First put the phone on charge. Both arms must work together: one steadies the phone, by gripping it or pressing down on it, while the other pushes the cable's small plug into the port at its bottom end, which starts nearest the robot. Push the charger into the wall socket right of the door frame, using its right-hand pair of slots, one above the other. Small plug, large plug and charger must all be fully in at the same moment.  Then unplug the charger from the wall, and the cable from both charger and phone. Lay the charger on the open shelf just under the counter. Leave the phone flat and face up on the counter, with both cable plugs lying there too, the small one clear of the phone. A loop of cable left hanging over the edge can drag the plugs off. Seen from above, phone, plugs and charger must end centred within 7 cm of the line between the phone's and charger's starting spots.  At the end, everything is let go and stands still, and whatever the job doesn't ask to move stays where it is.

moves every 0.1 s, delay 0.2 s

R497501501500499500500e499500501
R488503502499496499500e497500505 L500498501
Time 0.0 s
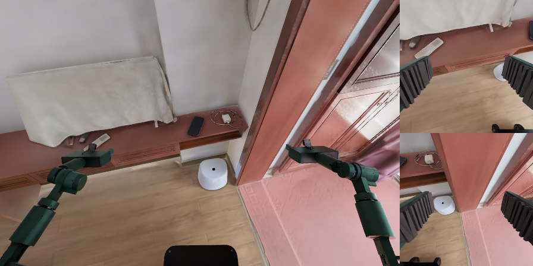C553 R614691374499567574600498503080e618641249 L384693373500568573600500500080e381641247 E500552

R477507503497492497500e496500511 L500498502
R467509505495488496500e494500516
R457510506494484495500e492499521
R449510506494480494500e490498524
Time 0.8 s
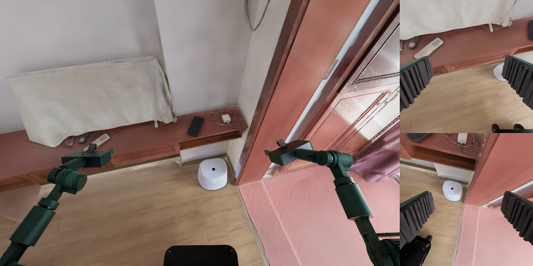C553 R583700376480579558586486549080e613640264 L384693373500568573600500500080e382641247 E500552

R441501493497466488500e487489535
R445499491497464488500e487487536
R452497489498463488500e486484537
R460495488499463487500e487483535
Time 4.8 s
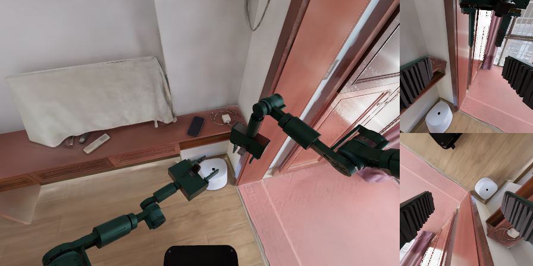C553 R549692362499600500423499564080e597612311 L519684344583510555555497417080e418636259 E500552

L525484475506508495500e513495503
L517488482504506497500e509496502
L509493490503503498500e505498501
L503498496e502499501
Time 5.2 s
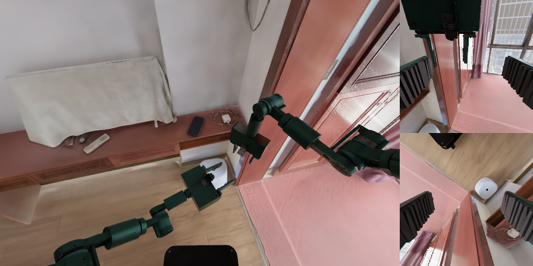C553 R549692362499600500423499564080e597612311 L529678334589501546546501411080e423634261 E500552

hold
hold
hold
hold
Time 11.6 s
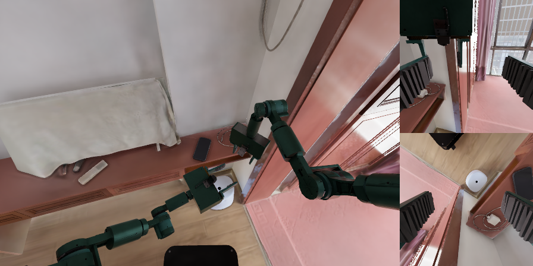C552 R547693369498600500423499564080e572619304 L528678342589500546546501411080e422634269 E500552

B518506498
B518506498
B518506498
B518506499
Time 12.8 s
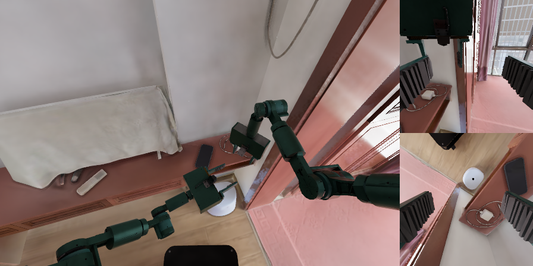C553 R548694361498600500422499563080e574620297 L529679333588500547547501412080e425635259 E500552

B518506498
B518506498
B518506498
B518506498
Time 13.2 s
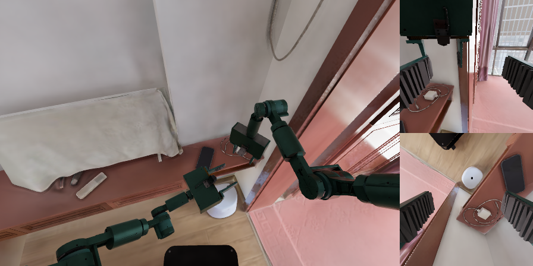C553 R549689361498600500423499564080e575616296 L530675333589500546546501411080e425630260 E500552

B518506499
B518506499
B518506499
B518507498
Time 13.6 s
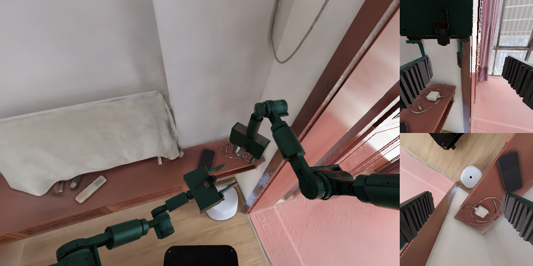C553 R549692363498600500423499564080e575619298 L530678335589500546546501411080e425633262 E500552

B518507498
B518507498
B518506499
B518506499
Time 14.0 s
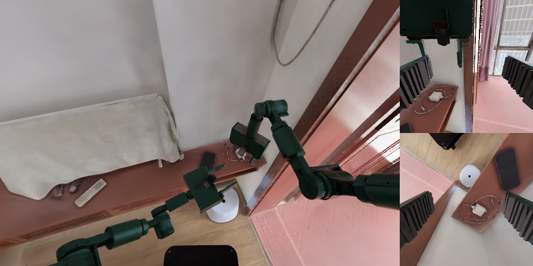C552 R548692363498600500423499563080e574618299 L529677335588500547547501412080e424633261 E500552

B518506498
B518506498
B518506498
B518506499
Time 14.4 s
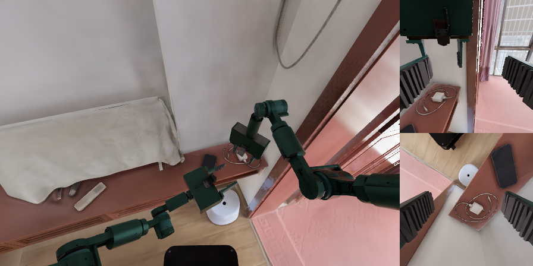C552 R549694364498600500423499564080e574620299 L530679336589500546546501411080e425634263 E500552

B517506499
B517506499
B517506498
B518506498
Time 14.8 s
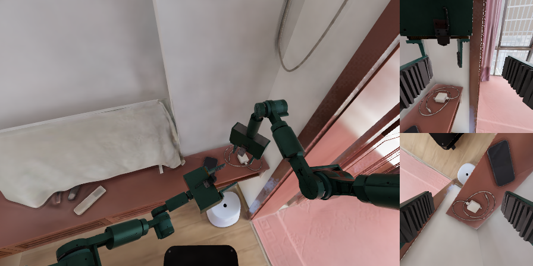C553 R548694361498600500424499565080e573620296 L529679333589500545545501411080e422635261 E500552

B518507498
B518507499
B518507498
B518506498
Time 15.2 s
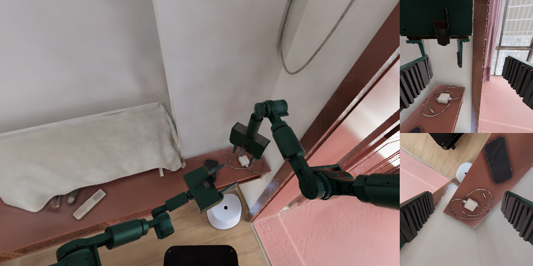C553 R549692363498600500423499564080e575618298 L530678335589500546546501411080e425633261 E500552

B518506498
B518506499
B518506499
B518506499
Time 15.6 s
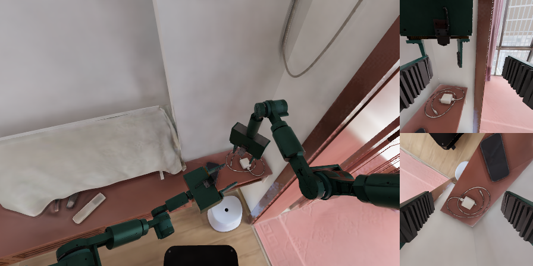C552 R549688366498600500423499564080e574614301 L530673338589500546546501411080e424629264 E500552

B518506498
B518506498
B518506498
B518506499
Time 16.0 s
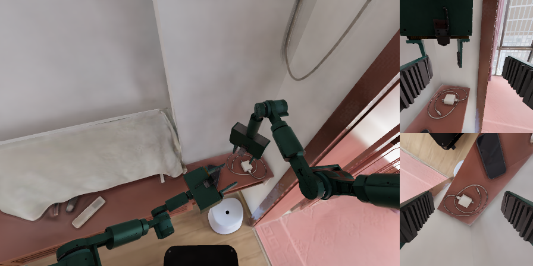C552 R548689363498600500423499564080e573616298 L528675335589500546546501411080e423630262 E500552

B518507499
B518507499
B518507498
B518506498
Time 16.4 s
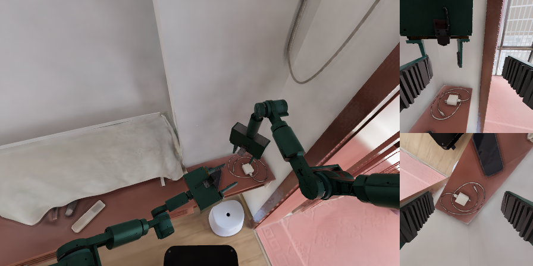C552 R549690365498600500423499564080e574616300 L530676337589500546546501411080e424631264 E500552

B518506498
B518506499
B518506499
B518506498
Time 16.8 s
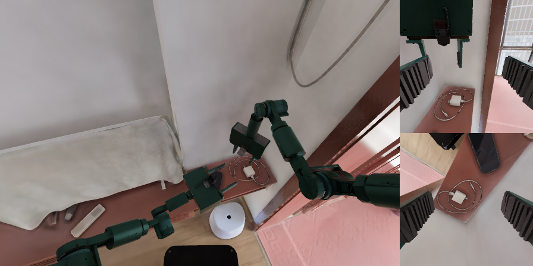C552 R548690363498600500423499564080e574616299 L529676335589500546546501411080e424631262 E500552

B517506498
B517506498
B517506499
B518506499
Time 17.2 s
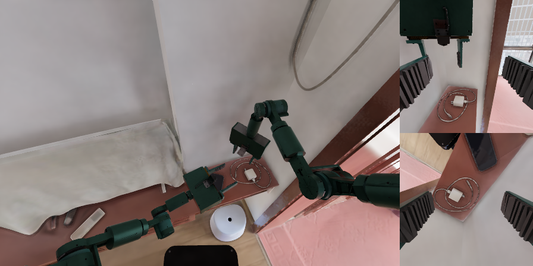C552 R548692363498600500423499564080e574618298 L529678335589500546546501411080e424633262 E500552

B518507498
B518507498
B518507498
B513505499
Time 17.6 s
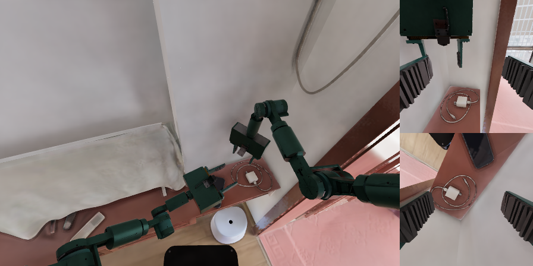C552 R550694369498600500422499562080e577620304 L531680340588500548548501412080e428635265 E500552

B508503500
hold
hold
hold
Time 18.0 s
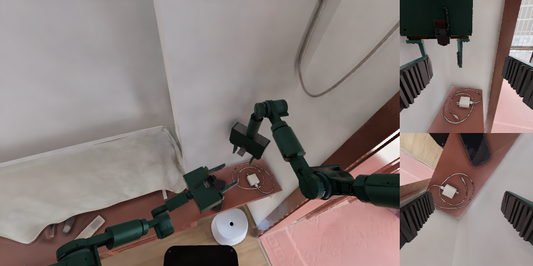C552 R548693362498600500423499564080e574619297 L529679334589500546546501411080e424634261 E500552

hold
R500502499 L499501500
R500504499501499500500 L499503500
R499507499501498499500 L497506499500499499500
R498509498501497499500 L495508498
R498511498502497500493 L495509497501499498492
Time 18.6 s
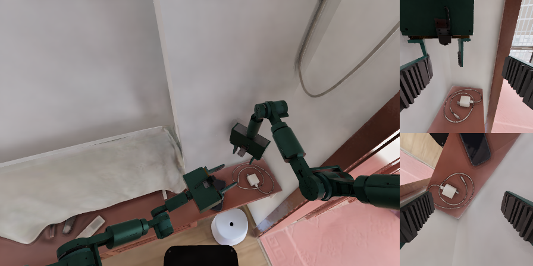C552 R548695362499600501422499562080e574621296 L528681334588499547547501412080e425634261 E500552

R499513498502497499493e508512498 L494510497502499498492
R498515497501496499494e508513500 L494513497501500498492e510503507
R498514498501496499500 L495511497501500498494e503509502
R499515498502496499495 L494512498502499498493
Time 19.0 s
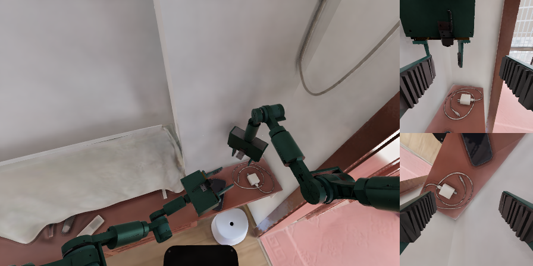C552 R546698360499600503418498558073e575624295 L525683332588496548548501412070e427634262 E500552

R499515498502496499500 L493513497501499498494
R498515498501497499495 L493513497501499498492
R498514498501497499500 L493513497501499498494
R498515498502496499495 L494514496501499498493
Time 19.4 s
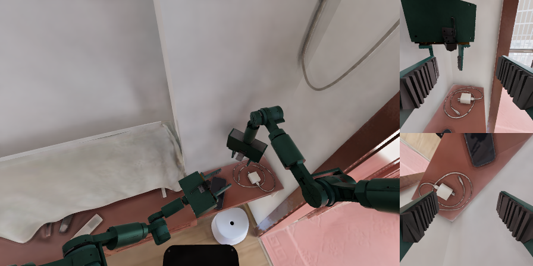C553 R541701360501600506415498553067e571627293 L518685331587492549549501413062e422636261 E500552

R499515497502496499500e508519498 L494513497501499498494
R499515497501496499495e509518500 L493513497501499498493
R498515498501496499500 L493513497501499499494
R498515498502497499495 L493514496501499499493
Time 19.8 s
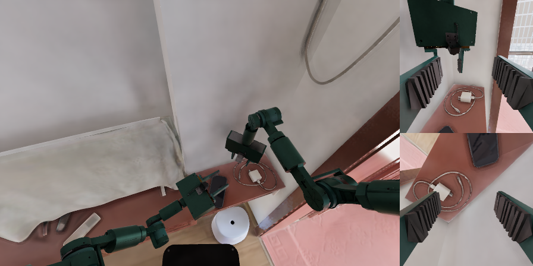C552 R551698362502600508413497549061e583625295 L526681333586489549550501413054e432634264 E500552

R498513498502497499500e504521497 L495509498501499497494e490523493
R498515498502496499495 L494513497501499498493e486527490
R499516498502496499500 L492515496501499499494
R499515497501496499495 L493514497501500498493
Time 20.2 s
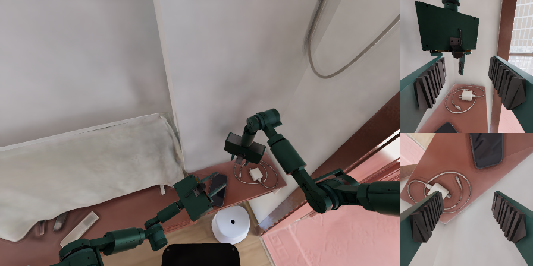C552 R546696359503599512410498544055e580625292 L518679330585486550551501414045e427632263 E500552

R498513498501497499500 L495510498502500497494
R498515498502497499495 L494513497501499498492
R498515498502496499500 L494513496501499498494
R499515497501496499495 L493513497501499498493
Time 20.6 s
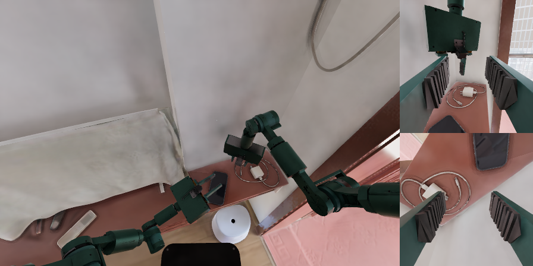C552 R544698357503599514408498539050e580628290 L516680327584483552553501415037e428634260 E500552

R499515498501496499500 L493514497501499498494
R498514498502496499495 L493513497501499498493
R498515498502497499500 L493513497501499499494
R498515497501497499495 L494513497501499499493
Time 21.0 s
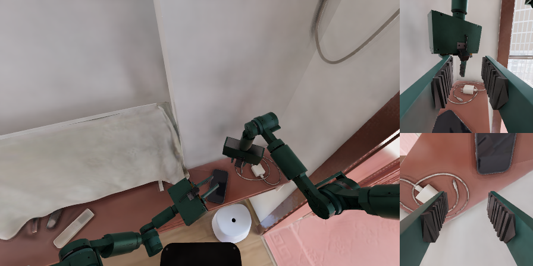C552 R548694357503599516406498533044e587625289 L519675326583479552553501415029e432631260 E500552

R498513498502496499500e507521501 L495511497502500497494e490525489
R499515498502496499495e508522501 L494513496501499498493e487528486
R499515498501497499500 L493515496501499498494
R499509499 L495508499
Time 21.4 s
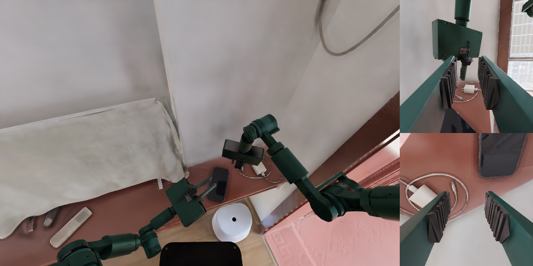C553 R543697356505598519404499528038e583629288 L511677325581476553555501416021e426634260 E500552

R499509499501498500500 L496508498500500499494
R499509499502497500500 L495509497500499499494e501508500
R499509498501498499500 L497506499e502507501
R499510498501498499493 L496509497501500499495
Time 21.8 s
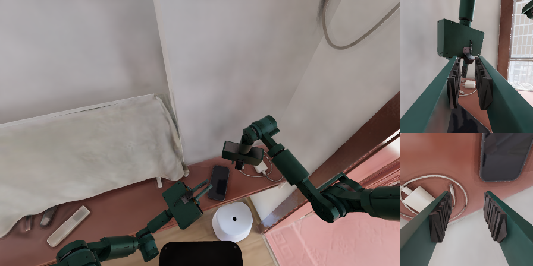C552 R540694353504598521403499525037e582628284 L507674322580473553555501417015e423633257 E500552

R499508499501498500493 L496506499
R499509499501498499500 L496508499
R499506499 L497506499501499499500
R500506499500498500500 L497506499
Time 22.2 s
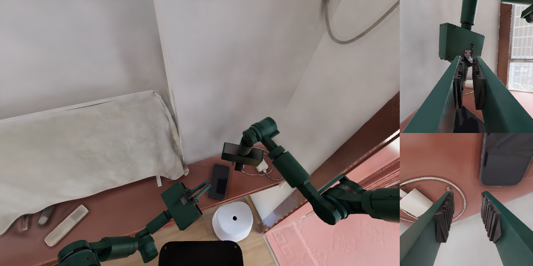C552 R542695355505597523403499523031e585629286 L508675323581473552555501416010e427633260 E500552

R500506499 L498505499e498503508
R499505499501499500500 L498504499500500499500
R499505499 L498504499e495507507
R499506499500499499500 L498505498501500499500e494508504
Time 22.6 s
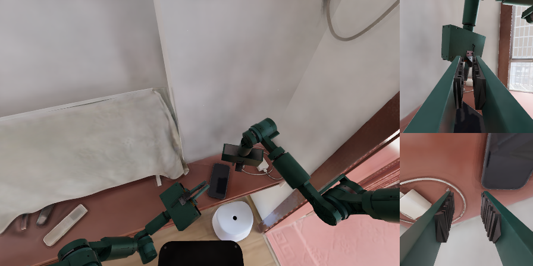C553 R542702352504597523402500519031e586636283 L507681320579471554557501418010e427640257 E500552

R500504500 L498504499e494506507
R500503500 L500503499
R500503500501499500494 L499502500
R499504499501498500494 L498503499500499499500
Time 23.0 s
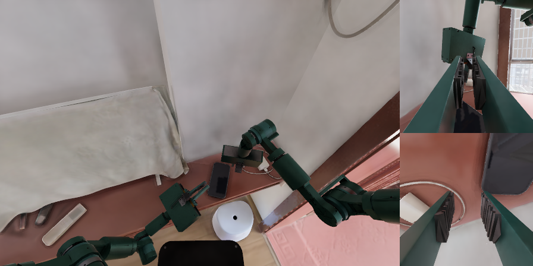C553 R542697353504597523402500519031e586631285 L507676321579470554557501418010e427635261 E500552

R499504499 L498503499
R499505499 L498504499501500499500
R500505499501499500500 L498504499e494506505
R500504500 L498504499
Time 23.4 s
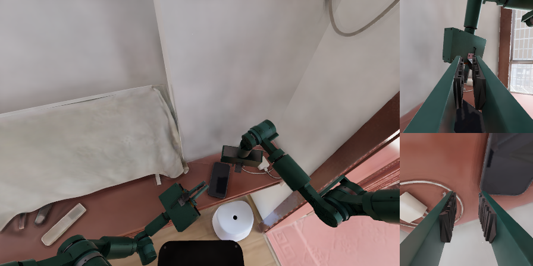C553 R542697353504597524401500517026e587631285 L506676321578469554557501418010e427635261 E500552

R500503500 L499503499500500499491e494505504
R499504500500499499500 L499503499500500499491e494505504
R500503500 L499502500
hold
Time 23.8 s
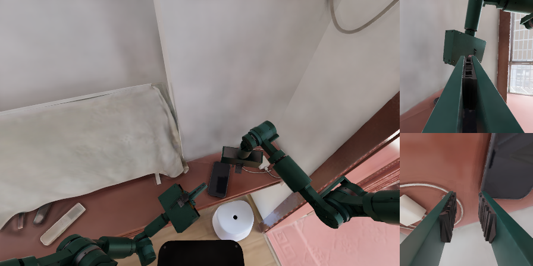C553 R542698352505597525401500517025e586632283 L505676321579468553556500417000e424636263 E500552

hold
hold
R500502499 L499502500
R500503499 L499503500499500502500
R500505499 L499505499497500504500
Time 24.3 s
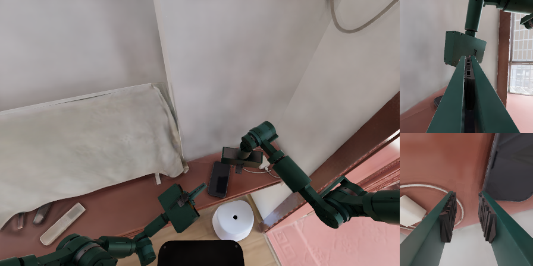C553 R542698352505597525401501517025e586632283 L505676321579469553556500417000e424635264 E500552

R501506499 L499505498496500506500
R501508499 L498507498496501508500
R501508498 L498507498495501508500
R500509499 L498505503495500508500
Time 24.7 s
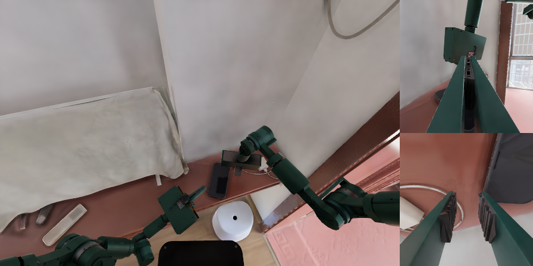C553 R542704353504597525401501515025e587631283 L504684319581481555556500417000e428631269 E500552

R498508500 L499506501495501508500
R495505501 L499507500495501509500
R492503501 L498508499495500509500e505482529
R490501502 L499507499494501508500
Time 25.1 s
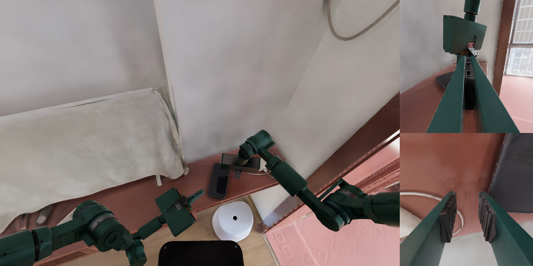C553 R542714350505597525401501515025e586636281 L503692317583495556556501417000e434628279 E500552

R489500503 L498508499494501508500
R489500503 L498508500495500509500
R489499502 L498508498495501509500e495487524
R488499501 L498508499494501508500e491488524
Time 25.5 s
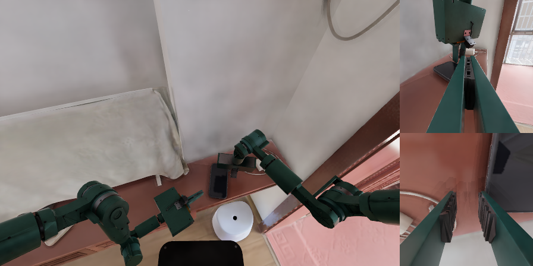C553 R537713352505596526401502515025e582634282 L502696316583511555555501417000e436621289 E500552

R488500501 L497509500494500508500
R488499501e496495508 L498508500495500508500
R489499501e497495509 L498508498495501509500e495487519
R489499501 L499507499495501508500e488490520
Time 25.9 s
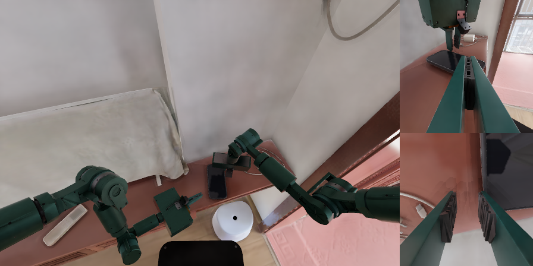C553 R533713352505596526401501515025e578632284 L501701315581526553554501416000e434615297 E500552

R490499500 L498505501496500505500
R493499499 L499503500498500503500
R494500499 L500501499498500502500
R492500499 L499501499e481503511
